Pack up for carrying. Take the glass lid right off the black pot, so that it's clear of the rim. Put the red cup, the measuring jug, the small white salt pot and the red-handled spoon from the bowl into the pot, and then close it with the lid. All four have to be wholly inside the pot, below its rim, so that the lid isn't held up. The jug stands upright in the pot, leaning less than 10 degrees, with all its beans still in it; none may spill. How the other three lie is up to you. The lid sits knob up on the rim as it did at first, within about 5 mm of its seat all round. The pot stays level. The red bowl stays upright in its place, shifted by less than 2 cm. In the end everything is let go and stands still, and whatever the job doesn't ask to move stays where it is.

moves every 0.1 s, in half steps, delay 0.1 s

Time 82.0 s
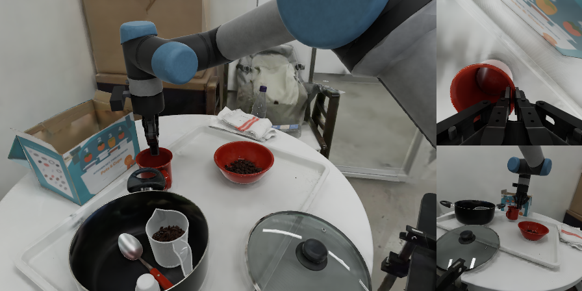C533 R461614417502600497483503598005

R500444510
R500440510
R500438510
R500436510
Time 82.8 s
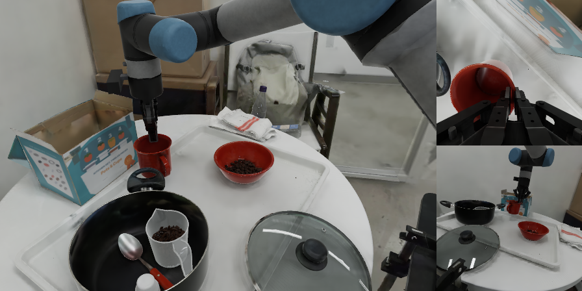C533 R461603417502600497483504598005

R499436508
R499436508
R499436508
R499436508
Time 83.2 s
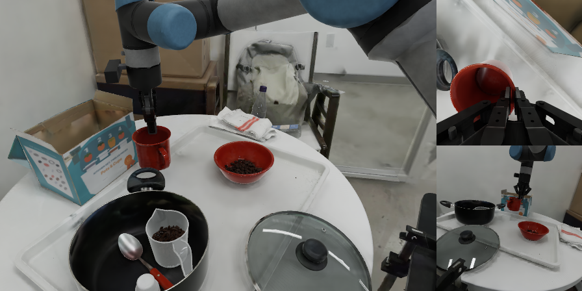C533 R461597417502600497483504598005

R499434508
R499434508
R499436508
R499448508
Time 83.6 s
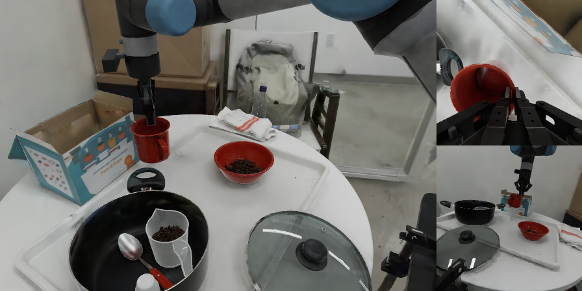C533 R461591417502600497483504598005

R499460508
R499470508
R499478508
R501484508
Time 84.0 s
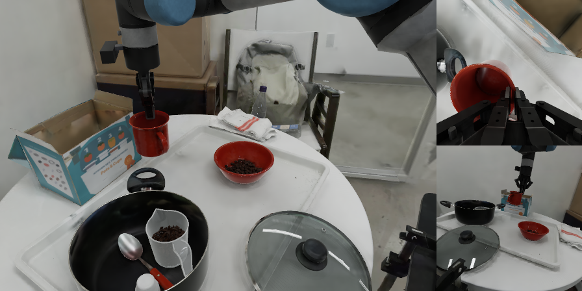C533 R461587418501600497483503598005

R501490506
R501496504
hold
hold
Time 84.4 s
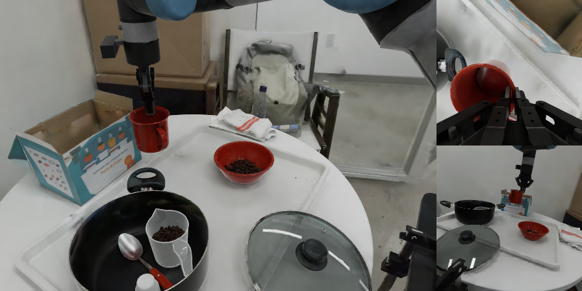C533 R461586418501600497483503599005

R500504500
R500504498
R500504498
R500504498
R500504498
R500504498
R500504498
R498504490
R493502471500506500495
R485500438500514500495
R476496401500522500495
R471492361500532500495
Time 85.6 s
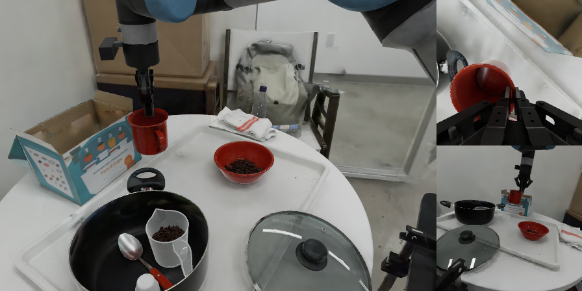C533 R460586414501600497487503599005

R469490327500540500495
R472490298500546500495
R481492278502552502495
R491494266502554502495
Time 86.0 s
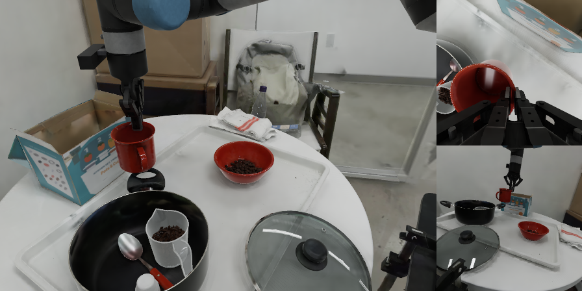C533 R456586394501600497504503600005

R502496262502554502495
R514498268500554502495
R525500284500550500495
R529502308500544500495
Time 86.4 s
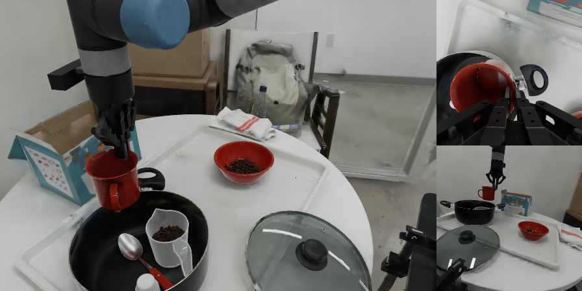C533 R457586366500600498526502596005

R529502343500536500495
R524500382500526500495
R517498424500518502495
R510498455500510502495
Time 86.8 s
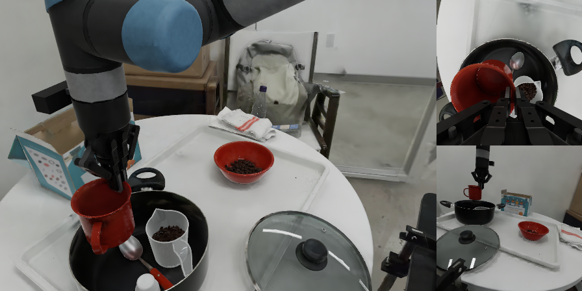C533 R460587348500600498540502592005

R504496477
R502496487
R499496492
R499496494
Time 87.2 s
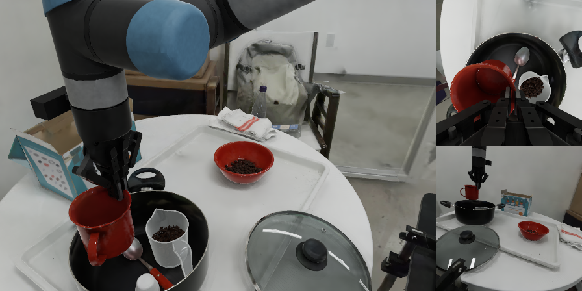C533 R461587346499600498542502591005

R497496496
hold
hold
hold
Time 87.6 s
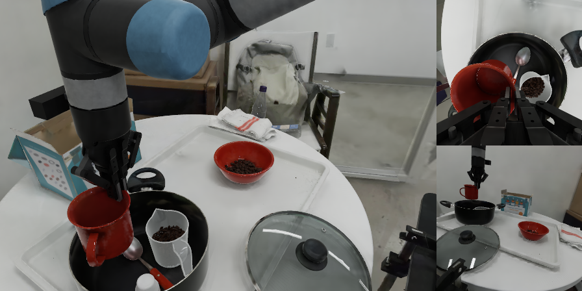C533 R461586345499600498542502591005

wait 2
R497512505
R495524507
R495526509
R497536507
R499544506
R501552504
